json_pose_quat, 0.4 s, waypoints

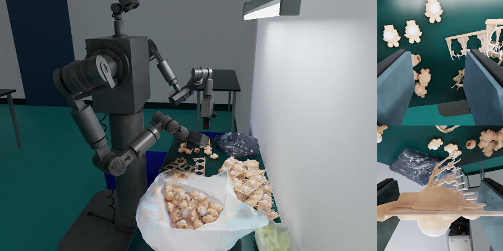R 332 10 194, 28 81 -52, -92 38 11, 56. L 365 224 189, -2 -8 -100, -10 -99 8, 35. Camera 418 -1214 715, -10 93 -34, 99 10 0
{"right": {"position": [0.332, 0.010, 0.194], "rotation": [0.381, -0.462, 0.739, 0.310], "gripper": 0.056}, "left": {"position": [0.365, 0.224, 0.189], "rotation": [0.038, 0.998, -0.051, -0.006], "gripper": 0.035}}

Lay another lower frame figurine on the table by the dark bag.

{"right": {"gripper": 0.015}, "left": {"position": [0.354, 0.066, 0.242], "rotation": [0.113, 0.982, -0.146, -0.028]}}
